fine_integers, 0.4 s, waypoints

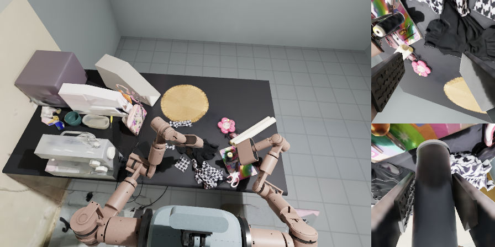R 447 -217 88, -16 66 -74, -99 -10 13, 37. L 455 3 259, 24 -40 -88, 13 92 -38, 63. Camera 6 37 1299, 49 3 -87, 8 -100 1
44738,-21719,8831,-18902,18039,8618,3653,45517,259,25930,1183,28110,-5852,6297

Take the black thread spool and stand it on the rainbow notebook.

41397,-35640,9437,-18198,16515,8180,2461,45456,114,25703,978,28118,-5694,6364
